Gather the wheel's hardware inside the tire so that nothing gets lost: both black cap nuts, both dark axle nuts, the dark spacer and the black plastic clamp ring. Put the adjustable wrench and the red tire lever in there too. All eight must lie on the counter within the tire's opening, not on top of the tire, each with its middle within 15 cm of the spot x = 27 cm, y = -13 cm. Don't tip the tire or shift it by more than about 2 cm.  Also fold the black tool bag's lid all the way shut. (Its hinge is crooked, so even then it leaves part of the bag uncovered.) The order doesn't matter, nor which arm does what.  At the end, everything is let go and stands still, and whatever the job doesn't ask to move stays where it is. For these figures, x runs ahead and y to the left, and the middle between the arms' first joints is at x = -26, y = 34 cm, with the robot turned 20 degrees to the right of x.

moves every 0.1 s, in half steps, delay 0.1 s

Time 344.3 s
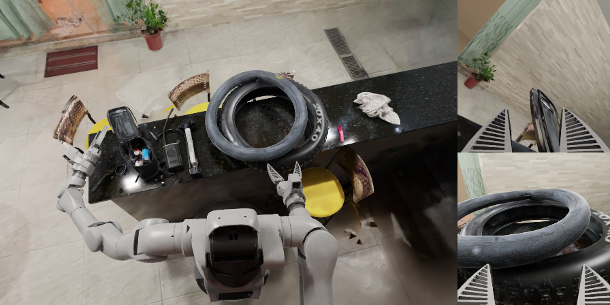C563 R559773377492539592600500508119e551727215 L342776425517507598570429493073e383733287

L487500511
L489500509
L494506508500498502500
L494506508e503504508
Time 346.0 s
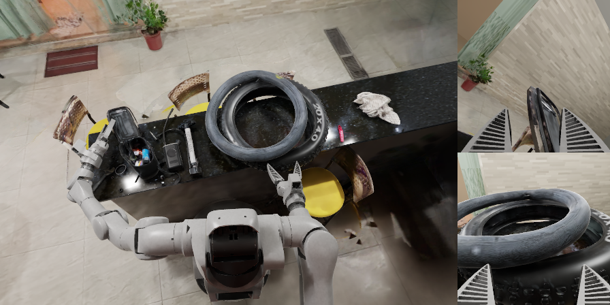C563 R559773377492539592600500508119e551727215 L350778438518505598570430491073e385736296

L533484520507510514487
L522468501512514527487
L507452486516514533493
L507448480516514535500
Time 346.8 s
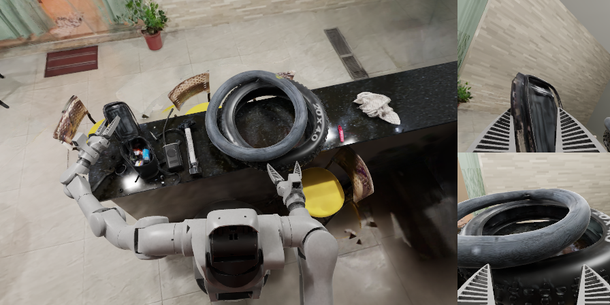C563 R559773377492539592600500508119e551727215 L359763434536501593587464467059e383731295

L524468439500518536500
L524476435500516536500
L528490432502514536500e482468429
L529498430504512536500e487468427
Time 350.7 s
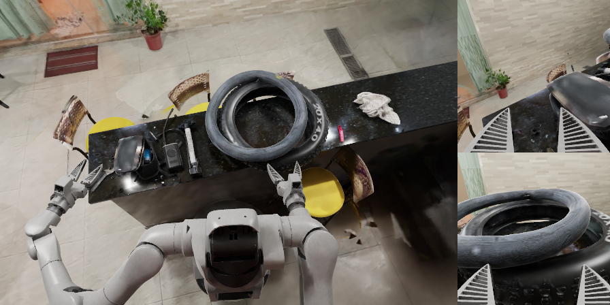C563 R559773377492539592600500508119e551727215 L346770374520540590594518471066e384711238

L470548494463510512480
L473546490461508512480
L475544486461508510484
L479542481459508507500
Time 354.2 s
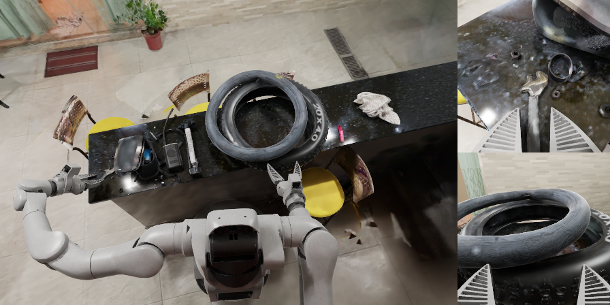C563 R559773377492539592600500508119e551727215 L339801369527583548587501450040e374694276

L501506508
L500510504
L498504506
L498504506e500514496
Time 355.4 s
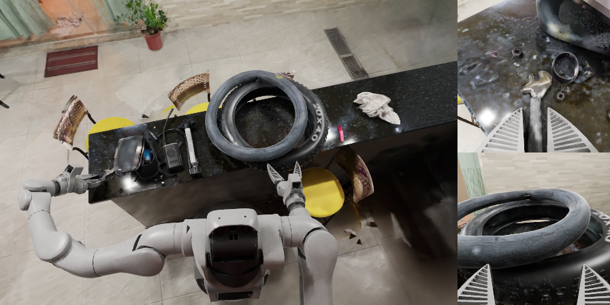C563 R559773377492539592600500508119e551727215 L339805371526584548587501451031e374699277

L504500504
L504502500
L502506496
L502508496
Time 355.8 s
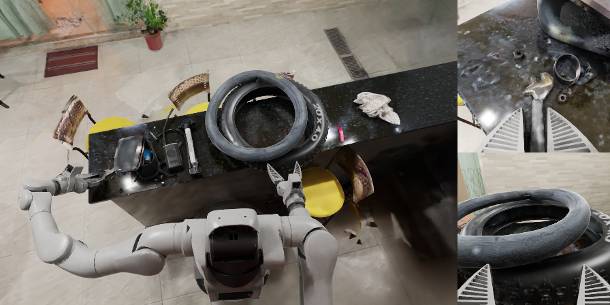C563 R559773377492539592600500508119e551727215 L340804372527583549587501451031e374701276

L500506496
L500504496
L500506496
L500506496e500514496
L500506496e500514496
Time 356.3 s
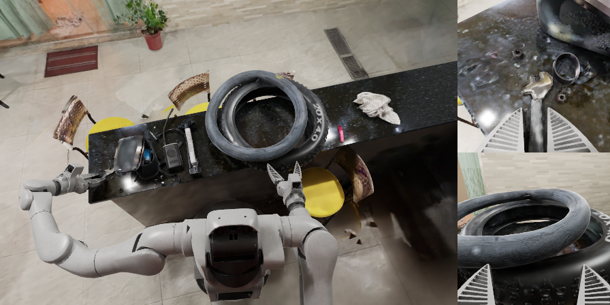C563 R559773377492539592600500508119e551727215 L340805372527583549587501451031e374701276

L502504500
L500500500
L500500500
hold
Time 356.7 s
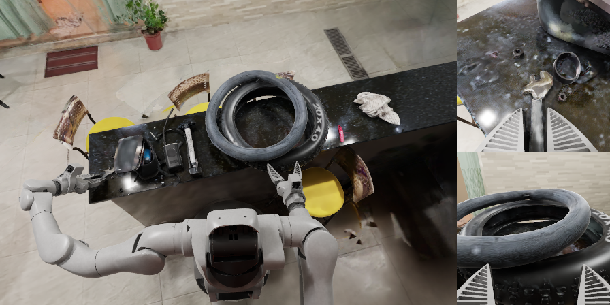C563 R559773377492539592600500508119e551727215 L340805372527583549587500451031e374702275

hold
L500500498500500500495
L500500498500500500495
L500502498500500500491
L500502500500500500491
L500500500500500500491
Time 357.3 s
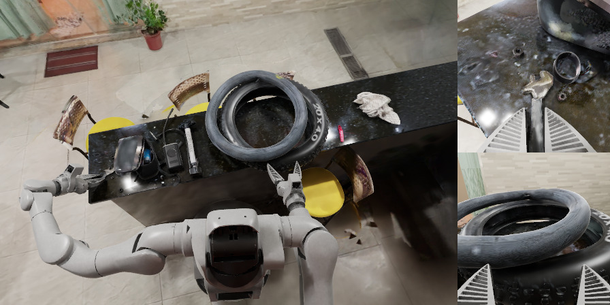C563 R559773377492539592600500508119e551727215 L340805372527583549587500451018e374702275

L500500500500500500492
L500500500500500500492
L500500500500500500495
L500500500500500500495
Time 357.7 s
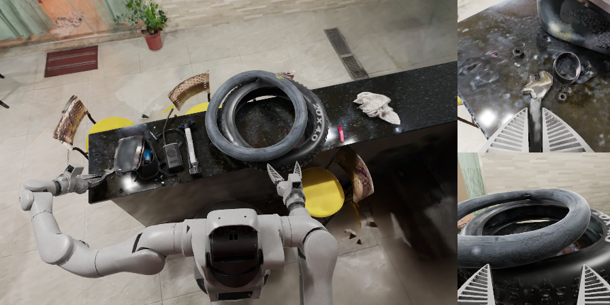C563 R559773377492539592600500508119e551727215 L340805372527583549587500451017e374703275

L500500500500500500506
hold
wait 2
L504472524504496498500
L509444551508492497500
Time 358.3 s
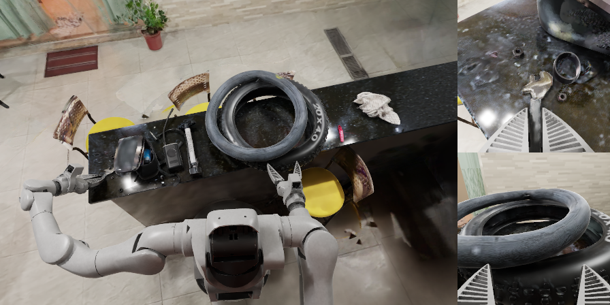C563 R559773377492539592600500508119e551727215 L340804373527583550588500452017e374702275

L518420569514490495500
L523410576514490495500
L531412574514490495500
L533410574514488495500
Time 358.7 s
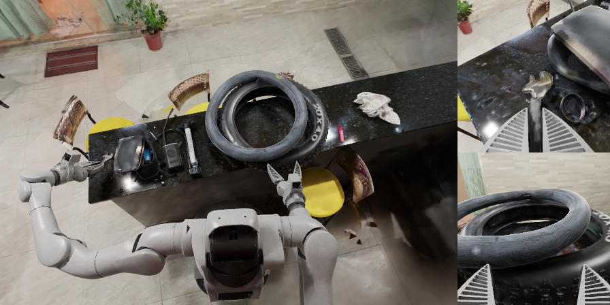C563 R559773377492539592600500508119e551727215 L343789386525577558591502458017e374700273

L543412573514488493500
L550416569513490491500
L560422568513492491500
L566426568510494493500e500520504
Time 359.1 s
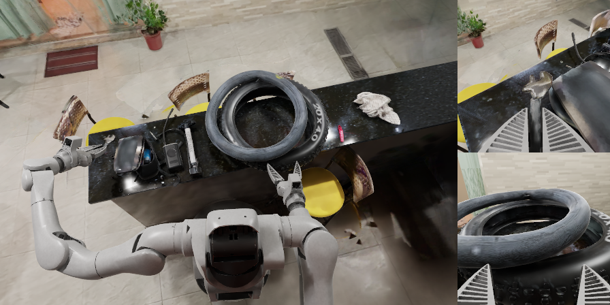C563 R559773377492539592600500508119e551727215 L353770401524569568594500466017e374700271

L567442556508496495500e500526506
L561448550508498495500
L559458542506500492500
L562470538504500492500
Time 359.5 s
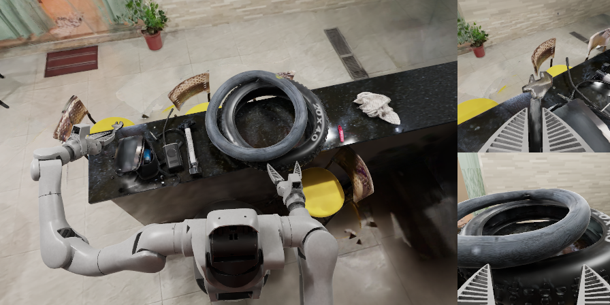C563 R559773377492539592600500508119e551727215 L364762410525566571595498468017e374703272

L566470536504500494500e501518514
L568472534504500494500e501522514
L570472535504500494500
L570476533504502494500
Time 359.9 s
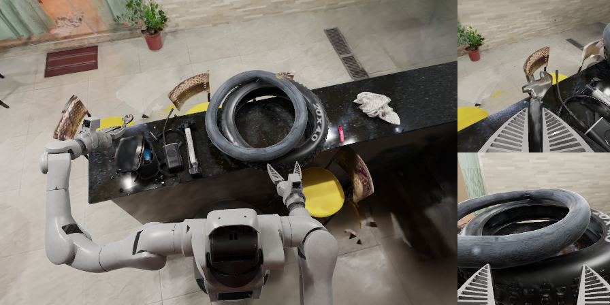C563 R559773377492539592600500508119e551727215 L378758417528563572595494469017e374705275

L570478531502502494500
L570480529502502494500
L570480527502502494500e503522522
L570480527502502494500e502524524
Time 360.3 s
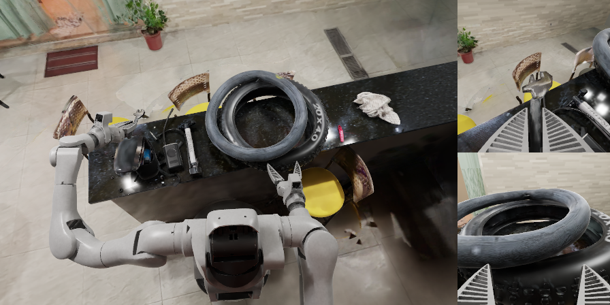C563 R559773377492539592600500508119e551727215 L390756421531562572594491468017e374707279

L572476527504502494500
L572476527504502494500
L575482525502502494500
L573480523502504494500e500496526
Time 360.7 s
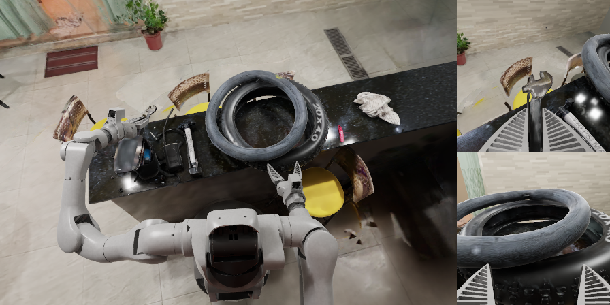C563 R559773377492539592600500508119e551727215 L406754426534560572593487467017e375712284

L573478523502504494500e498488524
L567480524502502496500
L569478524502502496500
L573478523502502494500
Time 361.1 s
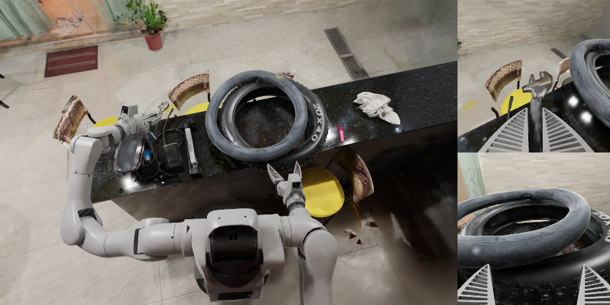C563 R559773377492539592600500508119e551727215 L420753430538559571592483465017e375712290

L573478523502502494500e500484528
L575480523502504494500e498472530
L562476526
L566474526502502498500
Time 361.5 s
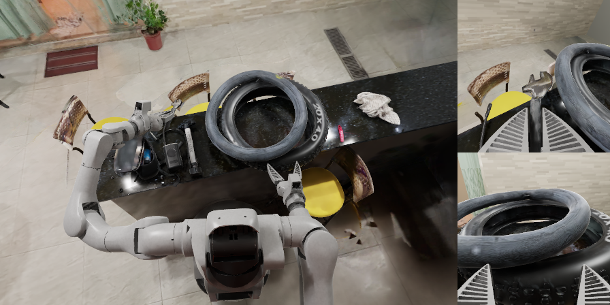C563 R559773377492539592600500508119e551727215 L434751433541558570591481463017e376712297

L573476525500504496500
L572476527502504496500e509490547
L570478529502504496500e509488545
L564474530502504496500
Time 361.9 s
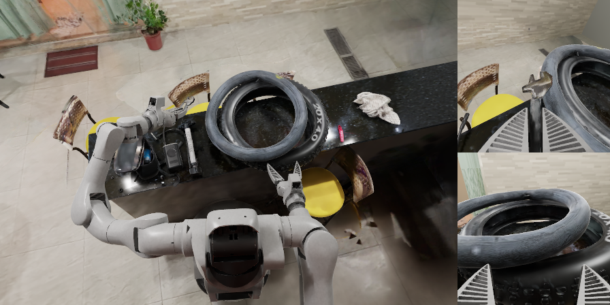C563 R559773377492539592600500508119e551727215 L448751436544559568589479461017e378712306

L570474531
L572482527500504498500
L575488525498506498500e522492558
L573488525498506498500e522484558
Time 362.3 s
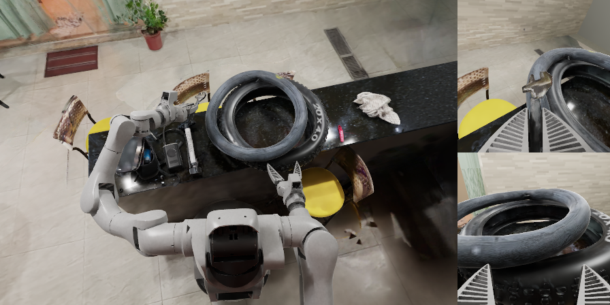C563 R559773377492539592600500508119e551727215 L464750441547559565588478457017e383713317

L566480530500504500500
L570484531500504500500
L575494525498506500500
L575500525496506502500
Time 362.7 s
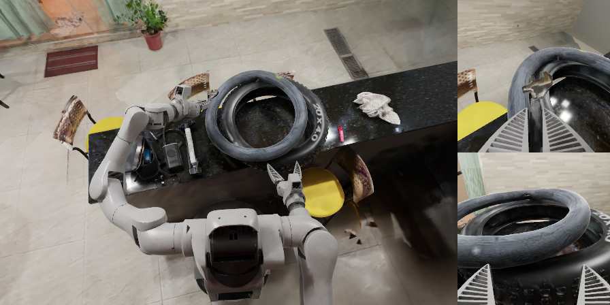C563 R559773377492539592600500508119e551727215 L477749446549561563586478455017e389711329

L570506527496504504500e538478557
L571508525498504504500e539474553
L564502528498504502500
L564510528496504504500
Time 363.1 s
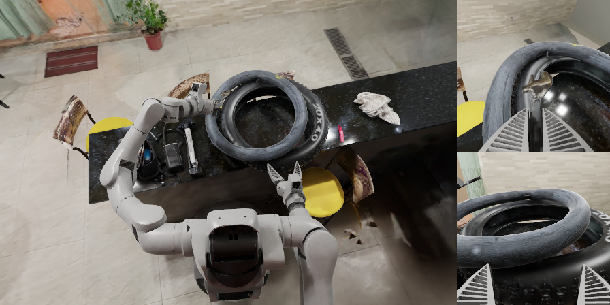C563 R559773377492539592600500508119e551727215 L491753450549564559585479452017e397709339

L567520522496504506500
L567524520496504506500
L565530518496504508500
L563536516494504508500e557472542
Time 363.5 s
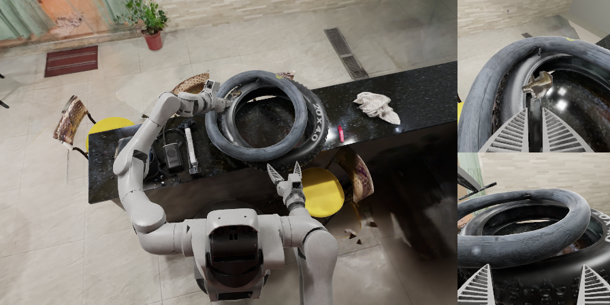C563 R559773377492539592600500508119e551727215 L502758454547568556585481451017e407707347

L563536514494504508500e558470538
L557530520497502508500
L559536516497504508500
L559544512496504508500
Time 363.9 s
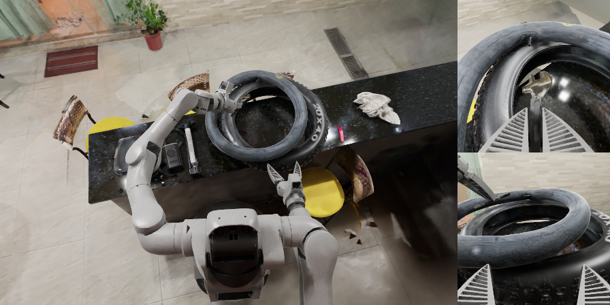C563 R559773377492539592600500508119e551727215 L514769456544574551584486448017e420703355

L553544511496504508500
L554548509497504508500
L550550509497504508500
L548554505497504508500
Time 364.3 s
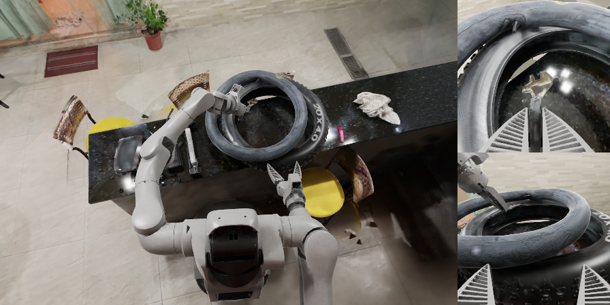C563 R559773377492539592600500508119e551727215 L523779457540578548584490446017e432701359

L544556505499504508500
L542558505499504508500
L536554502499504508500
L528544502500502506500
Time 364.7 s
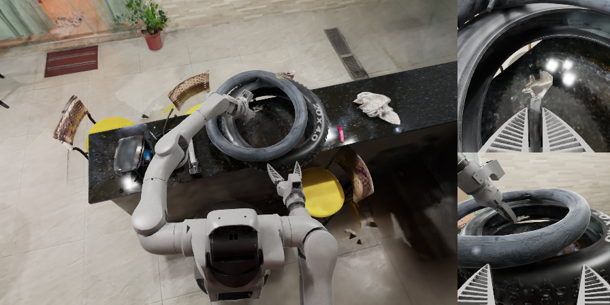C563 R559773377492539592600500508119e551727215 L531793458536582545582495443017e447699360

L522536501502502504500
L518530503502502504500
L514526503
L512518503500500502500
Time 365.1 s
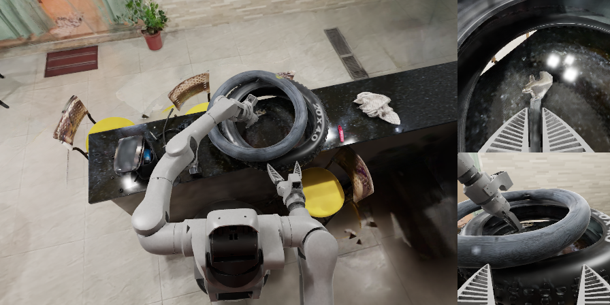C563 R559773377492539592600500508119e551727215 L534799457534583545581498442017e455699359

L508514503
L508512503502500502500
L504510504
L504510502
